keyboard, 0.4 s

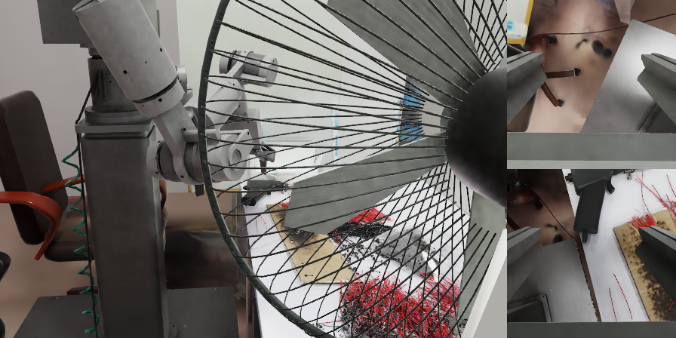R -14 354 1114, 10 82 56, 98 0 -18, 73. L -172 443 1241, 1 95 32, 44 28 -85, 74. Camera 476, 0 30 95, 100 0 0

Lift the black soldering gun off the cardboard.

L> d48 r24 w18 k1 q21 l10
